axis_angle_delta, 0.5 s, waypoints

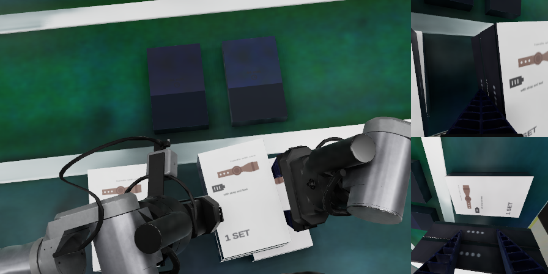R 293 -119 127, 11 29 -95, -98 -11 -14, 58. L 280 3 127, 28 -38 -88, -1 -92 40, 0. Camera 139 16 1079, 27 -3 -96, -11 -99 0

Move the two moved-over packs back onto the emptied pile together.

right position: -0.2 -4.3 -3.1; rotation: 0.67 0.24 -0.70 1.7; gripper: 5.7
left position: -0.4 -5.6 -2.9; rotation: -0.45 0.12 -0.88 1.5
